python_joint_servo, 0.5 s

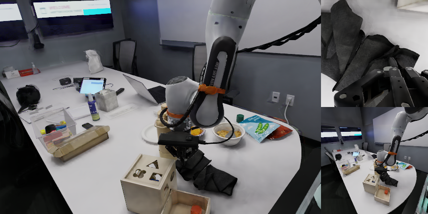R joints -11 35 15 -134 -40 165 97, 471 88 63, 0 0 -100, 84 54 0, 5. Camera 15 527 604, 72 -56 -42, -65 -75 -10
arm.servo_j([-0.195, 0.618, 0.261, -2.335, -0.702, 2.887, 1.686])
arm.gripper.move(0.005)

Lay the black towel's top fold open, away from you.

arm.servo_j([-0.197, 0.611, 0.264, -2.343, -0.703, 2.887, 1.688])
arm.gripper.move(0.024)
